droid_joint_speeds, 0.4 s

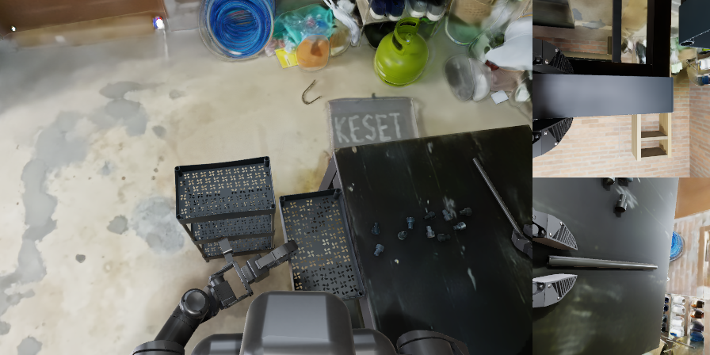R joints 16 -50 -38 -61 -21 9 67, 352 -682 742, 77 28 -58, 31 -95 -4, 33. L joints 8 27 -28 -98 97 31 -18, 339 -40 710, 47 -88 0, 0 0 100, 49. Camera 51 35 1885, 40 0 -92, -3 -100 -1

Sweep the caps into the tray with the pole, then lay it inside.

[-0.01, -0.01, 0.00, 0.01, 0.00, 0.00, 0.00, 0.63, 0.00, 0.00, 0.00, 0.00, 0.00, 0.00, 0.00, 0.92]
